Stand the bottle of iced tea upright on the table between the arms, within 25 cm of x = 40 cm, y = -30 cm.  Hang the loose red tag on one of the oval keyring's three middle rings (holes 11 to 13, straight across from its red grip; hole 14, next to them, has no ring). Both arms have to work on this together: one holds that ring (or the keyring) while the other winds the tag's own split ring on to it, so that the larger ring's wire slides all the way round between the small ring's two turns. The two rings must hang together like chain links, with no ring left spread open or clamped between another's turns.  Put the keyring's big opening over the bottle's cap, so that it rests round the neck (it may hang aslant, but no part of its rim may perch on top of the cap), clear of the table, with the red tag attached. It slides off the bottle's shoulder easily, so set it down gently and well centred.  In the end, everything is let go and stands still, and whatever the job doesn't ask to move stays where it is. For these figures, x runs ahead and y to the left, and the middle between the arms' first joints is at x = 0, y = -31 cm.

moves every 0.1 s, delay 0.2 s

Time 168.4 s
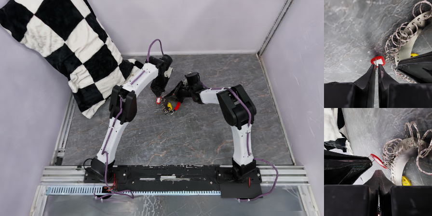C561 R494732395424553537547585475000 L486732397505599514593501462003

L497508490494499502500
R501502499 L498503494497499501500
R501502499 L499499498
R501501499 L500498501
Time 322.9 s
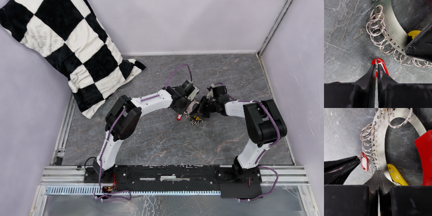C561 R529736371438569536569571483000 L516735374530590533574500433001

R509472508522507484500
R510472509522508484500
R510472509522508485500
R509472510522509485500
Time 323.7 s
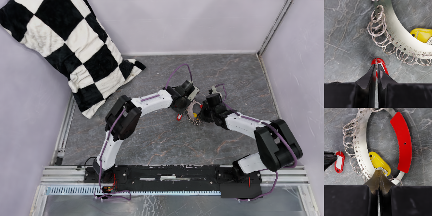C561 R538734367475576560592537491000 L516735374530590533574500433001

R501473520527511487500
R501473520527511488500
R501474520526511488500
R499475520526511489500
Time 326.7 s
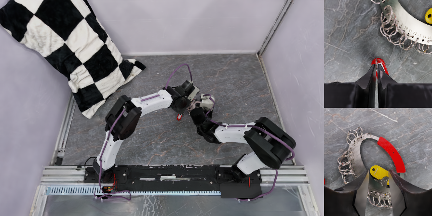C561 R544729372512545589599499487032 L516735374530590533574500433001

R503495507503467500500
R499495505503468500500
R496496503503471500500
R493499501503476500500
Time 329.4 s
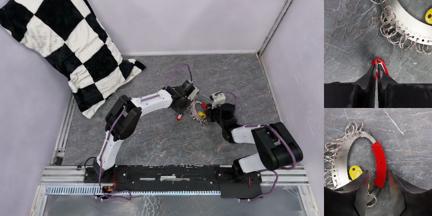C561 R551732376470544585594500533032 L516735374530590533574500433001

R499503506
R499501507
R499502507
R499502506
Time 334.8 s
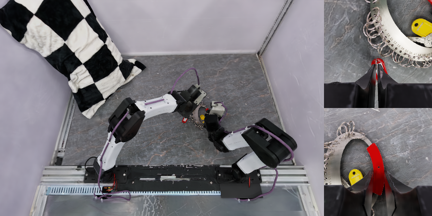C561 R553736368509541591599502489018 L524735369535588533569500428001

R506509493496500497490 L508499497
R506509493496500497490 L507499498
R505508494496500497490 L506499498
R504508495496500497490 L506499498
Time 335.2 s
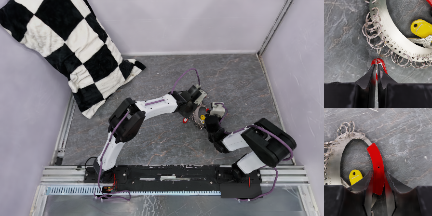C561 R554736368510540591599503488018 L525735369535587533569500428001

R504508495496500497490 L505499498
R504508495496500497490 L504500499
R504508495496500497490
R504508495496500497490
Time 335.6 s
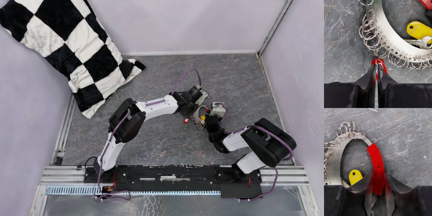C561 R554736368510540591599503488018 L527735369536587534568500427001

R504508495496500497490
R504508495496500497490
R504508495496500497490 L499501499
R503508495496500497490 L498501499
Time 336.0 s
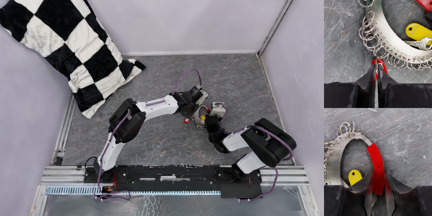C561 R554736368510540591599503488018 L527734369537586535569500427001

R503508495496499497490 L498501499
R503508495496499497490 L498501499
R503508495496499497490
R503508495496499497490
R503508495496499497490
R503508495496499497490 L500499498
R503508495496499497490 L501498497
R503507495496499497490 L503496496
R503507495496499497490 L504494494
R503508495496499497490 L506494493
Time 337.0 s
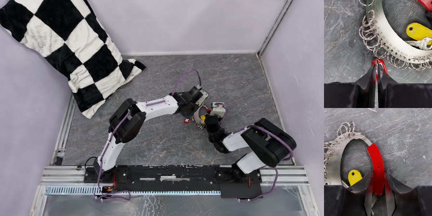C561 R554736368510540591599503488018 L527735369537586535569500428001

R503508495496499497490 L506493493
R503508495496499498490 L507492494
R503508495496499498490 L508492494
R503507495496499498490 L509492494
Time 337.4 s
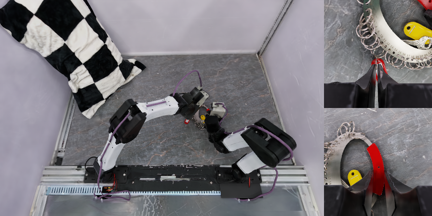C561 R554736368510540591599502488018 L527735368536586535569501428001

R502508495496499498490 L510492495
R501508495496499498490 L510492497
R501508495496499498490 L510492499
R502508495496499498490 L509492501
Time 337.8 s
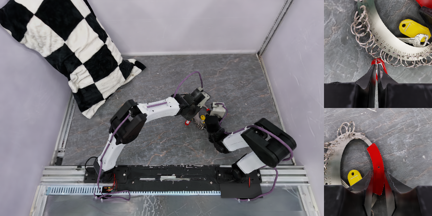C561 R554736368511540591599502488018 L528735366535587534569501428001

R503507495496499498490 L508492501
R502507495496499498490 L508492502
R502508495496499498490 L508491502
R501508495496499498490 L508492502
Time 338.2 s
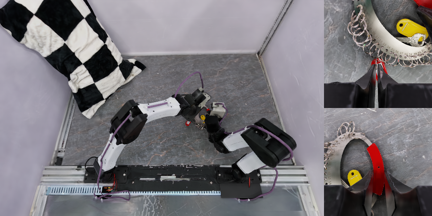C561 R554736368511540591599502487018 L528735365535587534569500428001

R502507495496499498490 L507492502
R501508495496498498490 L506494502
R501508496496498498490 L504497502
R500507496496498498490 L503498502
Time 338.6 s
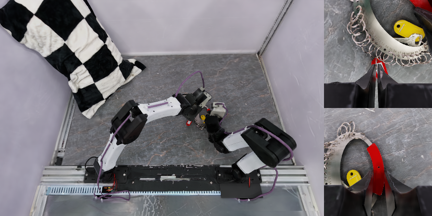C561 R555736368512540591599502486018 L530733365535587534569500427001

R499507495496498498490 L502499502
R499508495496497498490 L502499502
R500507496496498498490 L502499502
R500507496496498498490 L502499502
R500508496496498498490 L502499502
R500507496496497498490 L501500502
R500507496496497498490
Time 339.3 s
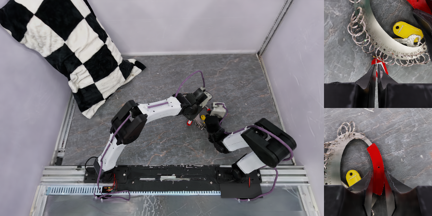C561 R555736368512539591599502486018 L530733365536587535569500427001

R499507496496497498490
R499508495496497498490
R498508495496497498490
R499508496496497498490 L500501499
R500507496496497498490 L500502499
R500507496496497498490 L500503499
R499507496496497498490 L500503499
R498507495496497498490 L500504499
R498507495496497498490 L501504499
R499508496496497498490 L502505498
R500507496496497498490 L502505497
R499507496496497498490 L502504497
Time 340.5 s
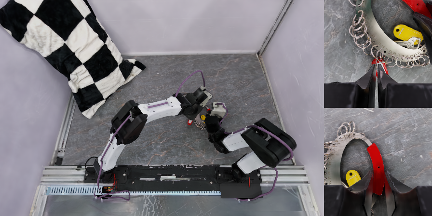C561 R555736368512539591599502486018 L531733366536586536569501428001

R499507496496497498490 L500503494
R498508495496497498490 L500502493
R499507496496497498490 L500502492
R499507496496497498490 L501502492
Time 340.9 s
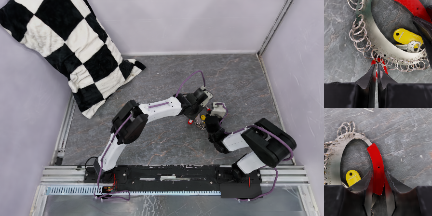C561 R555736368512539591599502486018 L532733367537585537569501428001

R499507496496497498490 L500502492
R499507496496497498490 L500502492
R499507496496497498490 L500502492
R499507496496497498490 L500502492
R499507496496497498490 L500502492
R499507496496497498490 L500502492
R499508496496497498490 L500502492
R499507496496497498490 L500502493
R499507496496497498490 L500502493498502501499
R499507496496497498490 L500502493498502501499
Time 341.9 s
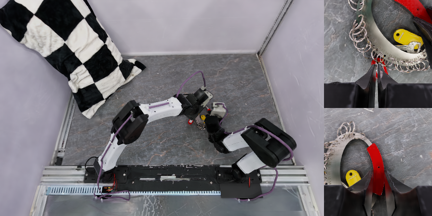C561 R555736368512539591599502486018 L532733367536585537570502428001

R499507496496497499490 L500502493
R499507496496497499490 L500502493
R499507496496497499490 L499502494
R498507496496497499490 L499502495
R497507496496497499490 L499502495
R497507496496497499490 L499502495
R498507496496497499490 L499502495
R499507496496498499490 L499501495
R498507496496498499490 L499502495
R498507496496497499490 L499501496
R499507497496498499490 L499501496
R499507497496498499490 L499501496
R498507496496498499490 L499501496
R498507496496498499490 L499501496
R498507496496498499490 L499501496
R499507497496498499490 L499501497
R499507497496498499490 L500501497
R499507497496498499490 L500501497
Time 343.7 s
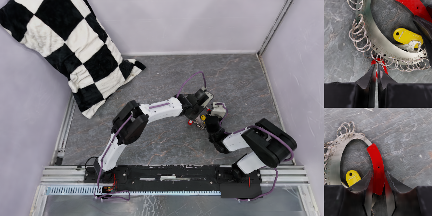C561 R555736367512540591599501486018 L532733366536586537569502428001

R498507497496498499490 L500501497
R498507497496498499490 L500501497
R498507497496498499490 L500501497
R499507497496498499490 L500501497
R499507497496498499490 L500501498
R499507497496498499490 L500501498
R498507497496498499490 L500501498
R498507497496498499490 L500501498
R498507497496498499490 L500501498
R499507497496498499490 L500501497
R499507497496498499490 L501501497
R499507497496498499490 L502501496
R498507497496498499490 L502501495
R498507497496498499490 L503501494
R498507497496498499490 L504501493
R499507497497498499490 L505501493
R499507497496498499490 L506501492
R499507497496498500490 L506501492
R498507497496498499490 L506501492
R498507497497498500490 L506500493
R497507497497498500490 L505501493
R498507497497498500490 L506500493
R498507497497498500490 L506500493
R498507497497498500490 L505501493
R498507498497498500490 L506500493
R498507498497498500490 L505501493
R498507497497498500490 L505501493
R498507497497498500490 L505501493
R498507497497498500490 L505501493
R498507498497498500490 L505500493
R498507498497498500490 L505500493500500498499
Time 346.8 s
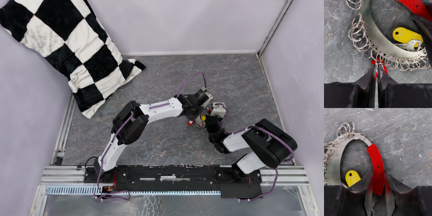C561 R555736367512540591599501487018 L532733366536586536569502428001

R498507498496498500490 L505500493501500497499
R498507497496498500490 L505500493504500494499
R497507497496498500490 L505500493505500492499
R497507497497498500490 L505500493507500491499
R497507498497498500490 L506500494507499491499
R498507498497498500490 L506500494508499492499
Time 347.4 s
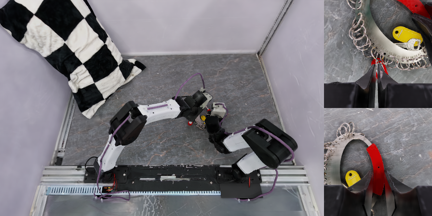C561 R555736367512540591599500487018 L531733365540583539569501428001

R498507498497498500490 L506500494508500492499
R498507498497498500490 L506500494508500491499
R497507498497498500490 L506499494508500491499
R497507498497498500490 L506499494509500491499
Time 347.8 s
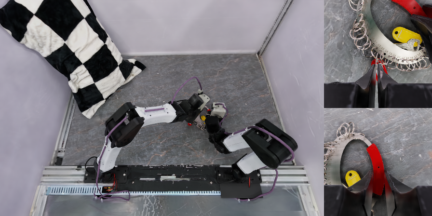C561 R555736367512540591599500487018 L531733365545577545569501428001

R497507498497498500490 L506499494509500491499
R498507498497498500490 L506499495509500491499
R498507498497498500490 L506499495508501491499
R498507498497498500490 L506499494508501491499
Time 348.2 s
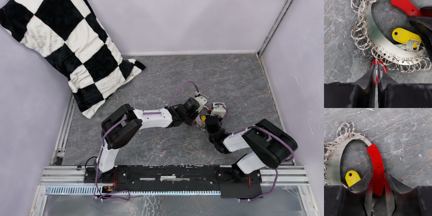C561 R555736367512540591599500487018 L531733365551569551570501428001

R498507498497498500490 L506498494509501491499
R497507498497498500490 L506498495508500492499
R497507498497498500490 L506498495507500492499
R497507498497498500490 L506498495505500494499
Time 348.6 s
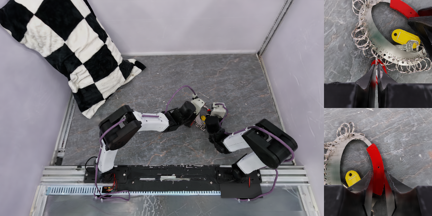C561 R555736367512540591599500487018 L531734365556562555570501428001

R498507498497498500490 L506498495504501496499
R498507498497498500490 L506498495502501497499
R498507498497498500490 L506498495
R497507498497498500490 L506498495
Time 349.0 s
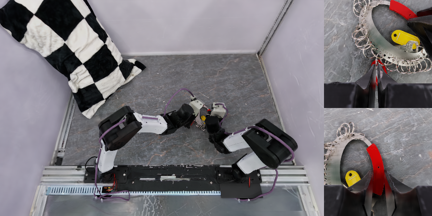C561 R555736367512540591599500487018 L531734365558557558570501428001

R497507498497498500490 L506498495
R497507498497498500490 L506498495
R498507498497498500490 L506498495
R498507498497498500490 L506498495
R498507498497498500490 L506498495
R497507498497498500490 L506498495
R497507498497498500490 L506498495
R497507498497498500490 L506498495
R498507498497498500490 L507498495
R498507498497498500490 L507498495
R498507498497498500490 L509498495
R498507498497498500490 L510498494
R497507498497498500490 L510497494
R497507498497498500490 L511497494
R497507498497498500490 L511496494
R498507498497498500490 L511495495
R498507498497498500490 L511493495
R498507498497498500490 L511492495
R497507498497498500490 L511492495
R497507498497498500490 L511491495
R497507498497498500490 L511491495501500497499
R498507498497498500490 L511491495501500497499
R498507498497498500490 L511491495501500497499
R498507498497498500490 L511491495501500497499
R497507498496498500490 L511491495501500497499
R497507498496498500490 L511491495501500497499
R497507498497498500490 L511491496501500497499
R497507498497498500490 L511491496501501497499
R497507498497498500490 L511491495501501497499
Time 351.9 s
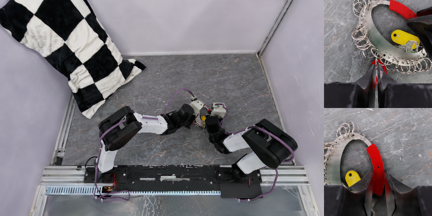C561 R555736367512540591599501487018 L531734364558558558570502428001

R498507498497498500490 L511492495501501497499
R498507498496498500490 L511492496501501497499
R498507498496498500490 L511491496502501497499
R497507498496498500490 L511491495502501497499
R497507498497498500490 L511492496501501497499
R496507498497498500490 L510493495501500497499
R497507498497498500490 L509493495
R497507498496498500490 L508494495501500498499
R498507498497498500490 L508495495
R497507498497498500490 L507496495501501499499
R497507498496498500490 L506496495
R498507498497498500490 L505497494500501500499
R498507498497498500490 L504498494
R497507498496498500490 L503499494
R497507498496498500490 L503499495500500501499
R497507498497498500490 L502499495
R497507498497498500490 L501499496
R497507498497498500490 L501499497500499501499
R498507498496498500490 L500499498
R498507498496498500490 L499499499501498502499
R498507498496498500490 L499499499501498502499
R496507498497498500490 L498499500501497502499
R496507498497498500490 L497499501502497502499
R496507498497498500490 L497499502502496502499
R498507498496498500490 L496499503502496502499
R498507498497498500490 L496499503502496502499
R498507498497498500490 L496499503502496502499
R497507498497498500490 L496499503502496502499
R497507498496498500490 L496499503502496502499
R497507498496498500490 L496499503502496502499
R498507498496498500490 L496498503502496502499
R497507498497498500490 L496498503502496502499
R497507498497498500490 L496499503502496502499
R496507498496498500490 L496499503502496502499
R498507498496498500490 L496499503502496502499
R498507498496498500490 L496498503502496502499
R497507498497498500490 L496498503502496502499
R496507498497498500490 L496499503502496502499
R497507498496498500490 L496498503502496502499
R498507498496498500490 L496499503502496502499
R498507498497498500490 L497499502502497502499
R497507498497498500490 L498499501501497501499
R496507498496498500490 L499499499501498501499
R497507498497498500490 L500499498500499501499
R497507498496498500490 L501499496499500501499
R498507498496498500490 L502500495499501500499
R498507498497498500490 L503500493498502500499
R497507498496498500490 L504500492498503500499
R496507498497498500490 L505501490497504499499
R497507498496498500490 L507500489497505499499
R497507498496498500490 L507501488496506499499
R498507498497498500490 L508501486496507499499
R497507498497498500490 L508501487496507499499
R497507498497498500490 L508501487496506498499
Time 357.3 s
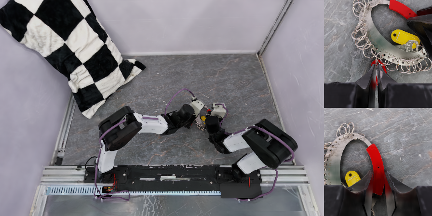C561 R555736367512540591599500487018 L531734364557558558570503428001

R497507498496498500490 L508501487495506498499
R498507498496498500490 L508501487495506498499
R498507498497498500490 L508501486495506498499
R497507498497498500490 L508501487495506498499
R496507498496498500490 L508501487495506498499
R497507498496498500490 L508501487495506498499
R498507498497498500490 L508501487495506498499
R498507498497498500490 L508501487495506498499
R497507498497498500490 L508501487495506498499
R497507498496498500490 L508501487495506498499
R497507498496498500490 L508501487495506498499
R497507498497498500490 L508500487497506497499
R497507498497498500490 L508500487498506496499
R497507498497498500490 L508499487500506493499
R498507498497498500490 L508498487502506491499
R498507498496498500490 L508498488503506489499
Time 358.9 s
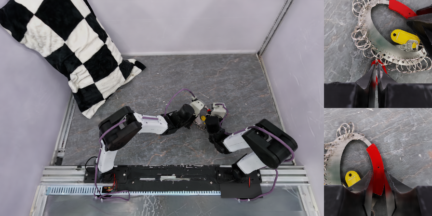C561 R555736367512540591599500487018 L531734364558558558569503428001

R497507498496498500490 L508497488504505489499
R497507498496498500490 L508496488504505489499
R497507498496498500490 L509495489505505489499
R496507498496498500490 L512492494507504487499
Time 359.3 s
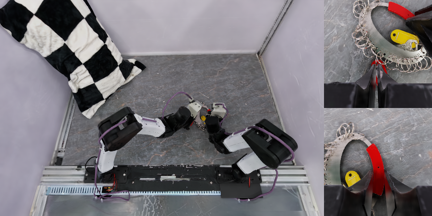C561 R556736367512540591599500486018 L530734363562552559568502427001

R494507498496496500490 L503491510509497488499
R493508498496495500490 L497490522510492488499
R492507499496495500490 L492490534511487490499
R492507498496495500490 L489490539511485492499
